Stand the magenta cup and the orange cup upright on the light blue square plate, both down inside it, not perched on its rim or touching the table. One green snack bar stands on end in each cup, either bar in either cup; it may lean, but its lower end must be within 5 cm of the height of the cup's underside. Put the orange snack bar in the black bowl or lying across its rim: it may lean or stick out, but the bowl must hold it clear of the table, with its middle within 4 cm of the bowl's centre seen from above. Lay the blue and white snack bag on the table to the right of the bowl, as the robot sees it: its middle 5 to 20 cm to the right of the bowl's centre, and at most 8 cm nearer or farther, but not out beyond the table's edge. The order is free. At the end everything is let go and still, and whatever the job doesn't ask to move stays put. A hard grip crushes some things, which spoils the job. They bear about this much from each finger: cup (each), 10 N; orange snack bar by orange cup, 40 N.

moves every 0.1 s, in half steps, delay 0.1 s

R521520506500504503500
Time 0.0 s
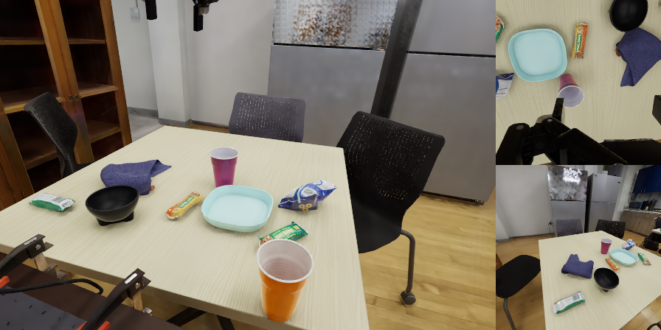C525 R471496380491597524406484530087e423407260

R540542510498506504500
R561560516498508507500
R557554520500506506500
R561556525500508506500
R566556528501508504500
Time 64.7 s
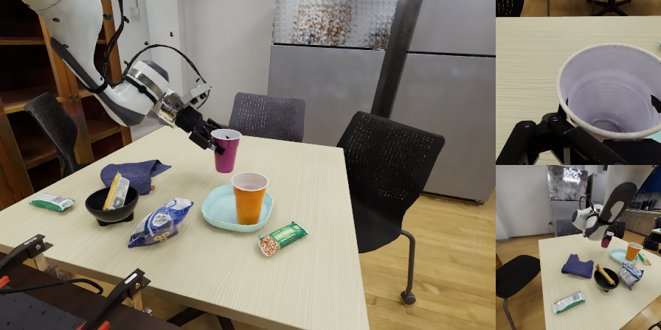C525 R493573435583553483479501402080e412469354

R495498485
R497502490
R498500494
hold
R498496501
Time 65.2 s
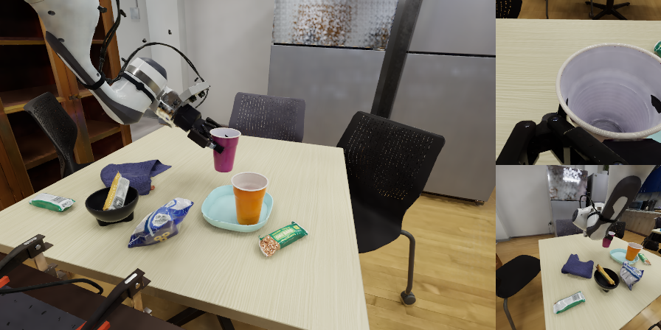C525 R492572433583552482480499402080e411466353

R500496503
hold
hold
hold
hold
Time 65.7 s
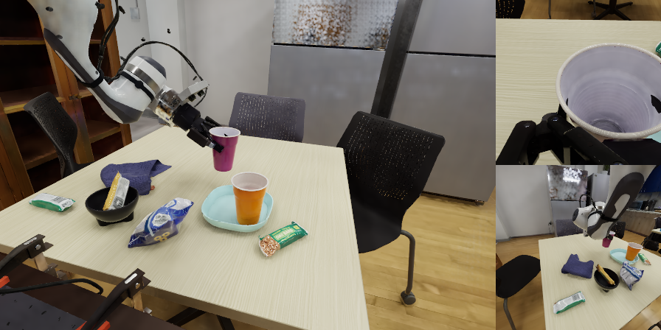C525 R492572433583553484481500402080e411465352

hold
hold
R508500472500504500500
R514500443500510500500
R518498429498512501500
R519498415500512503500
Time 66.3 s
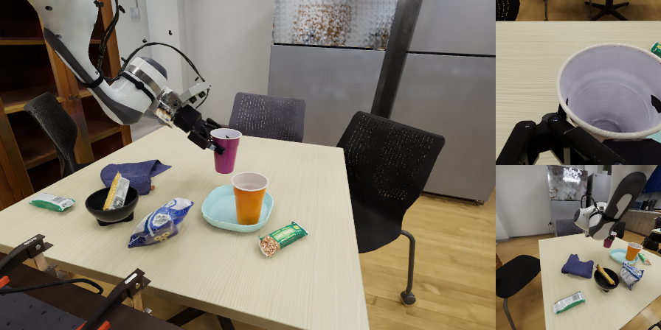C525 R493572429583552481478500402080e411464352

R518498411500512503500
R513496423501512502500
R508508430501510502500
R506522437501510502500
R505540454500506500500
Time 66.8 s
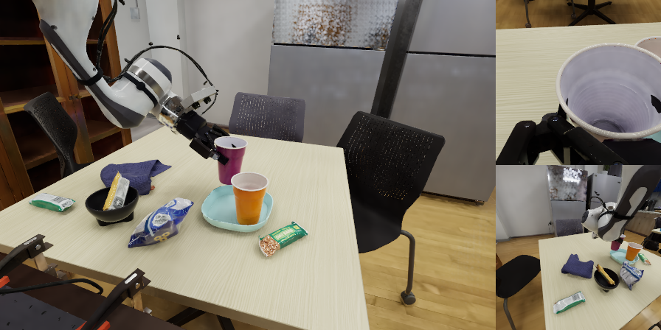C525 R497574415581553475471500404080e411458350

R504548470
R504548486
R502548499
R502544506
R502540509
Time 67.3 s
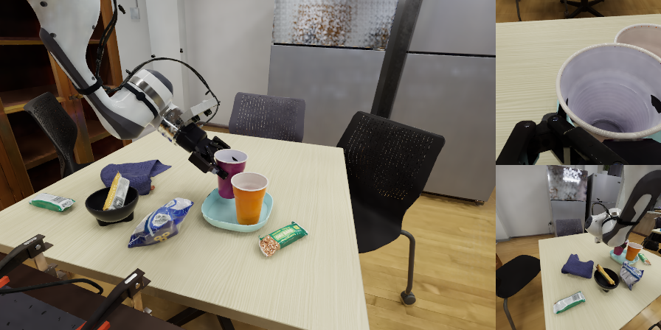C525 R498581408580553473469500405080e410460351

R503536513
R504532517
R504532520
R504532520
R506532519
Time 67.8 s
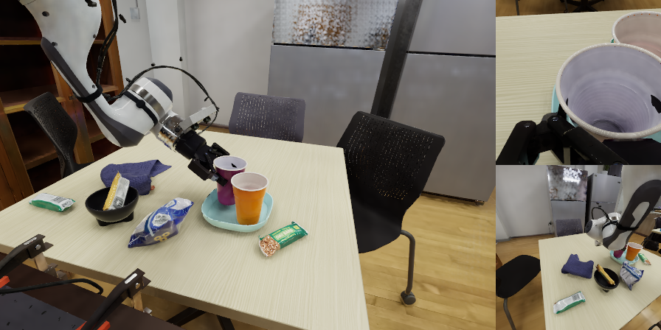C525 R497585407581553473469500405080e410463352

R506528519
R507524518
R507520518
R507518518
R506516516
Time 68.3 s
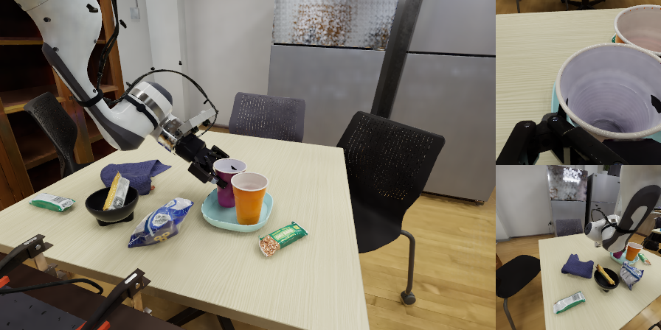C525 R497587407581552474469500405080e410465352

R506516516
R505514515
R503510510
R501506504
R498500501
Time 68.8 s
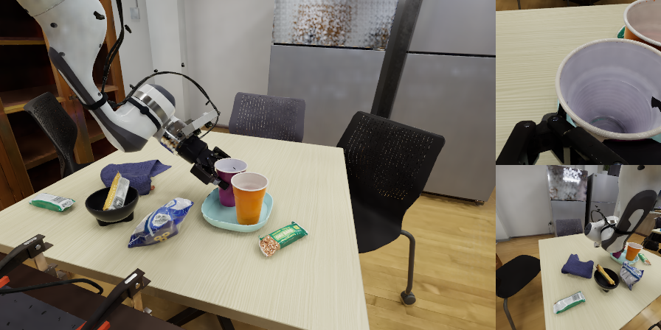C525 R498589410581553474469501405080e412467353

R496496498
R496494495
R498494494
R498496494
R498496494
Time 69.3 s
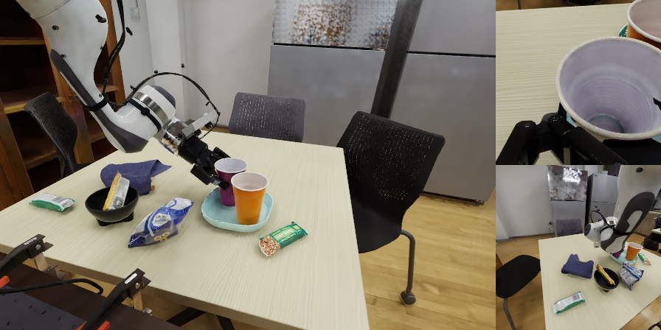C525 R498589410581553474469501405080e412467353

R497496497
R497496497
R497496500
R497496500
R472486508498500501507
R448474516498500501507
R423466521501500502505
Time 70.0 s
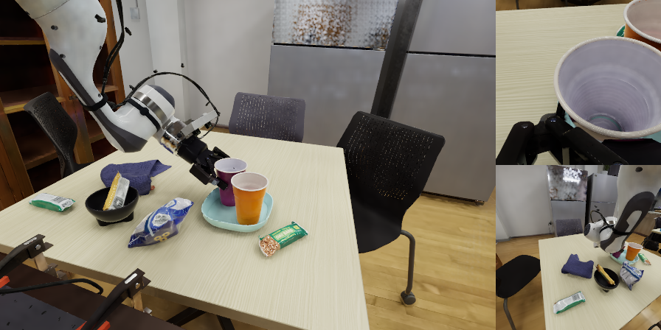C525 R497589410581552473468500405085e411467353

R412460523
R435470513
R436474505501500504479
R433480499502502506479
R434482493502502506484
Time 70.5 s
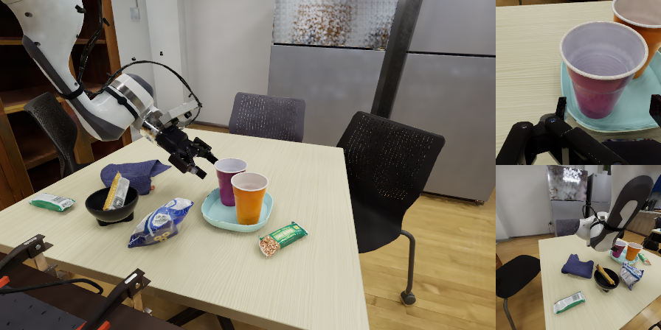C525 R482583414580553474469500405078e405463351

R424480488502502509494
R415478483502500509500
R411478479503500510500
R435482479504500507500
R435482477505502506500
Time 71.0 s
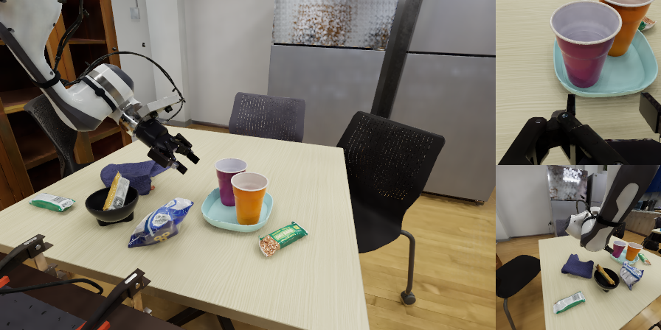C525 R467581415578557474470499405067e402459348

R432484476505504506500
R420484477507504508500
R438486480507502505500
R435484479507502505500
R431486478505502506500
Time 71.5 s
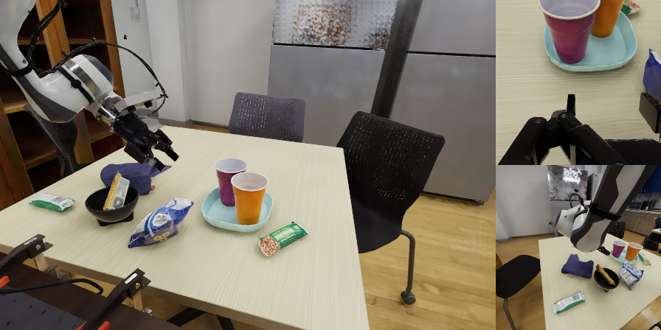C525 R452579414575561475470498405067e398454345

R420486477507504508500
R439488481507504505500
R436488481507504505500
R433492481507504505500
R422492480508504506500
